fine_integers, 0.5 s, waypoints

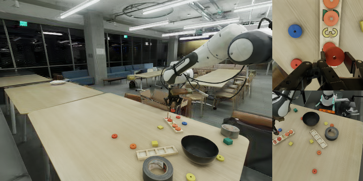R 640 -263 117, 2 -2 -100, 58 82 0, 36. Camera 189 554 508, 69 -68 -26, -71 -71 -1
63966,-26334,11656,9452,29726,-159,3573

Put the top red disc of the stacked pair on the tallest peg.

68666,-29373,8628,9345,30021,-15,1961
